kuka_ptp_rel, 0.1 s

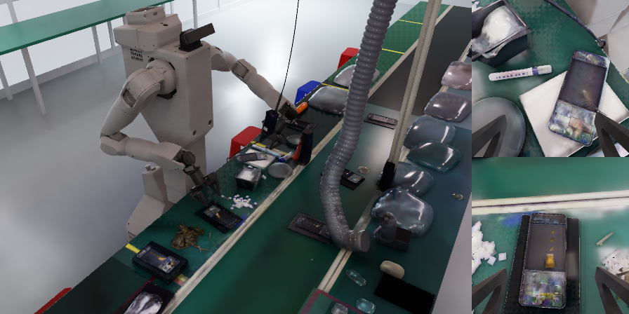R joints 40 -5 5 135 -12 -49 -16, 335 -209 105, 70 -5 -72, -8 -100 -1, 89. L joints -19 62 -5 -108 8 -16 82, 320 307 115, -28 -65 -71, -89 45 -5, 89. Camera 1213 -1355 1318, -45 69 -56, 84 55 0

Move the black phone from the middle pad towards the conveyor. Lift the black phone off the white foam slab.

R: PTP_REL {A1 0.11, A2 0.07, A3 0.11, A4 0.06, A5 -0.03, A6 -0.13, A7 -0.06}
R: GRIP(89.4)
L: PTP_REL {A1 0.74, A2 1.92, A3 -2.10, A4 -0.42, A5 0.22, A6 -0.33, A7 -0.87}
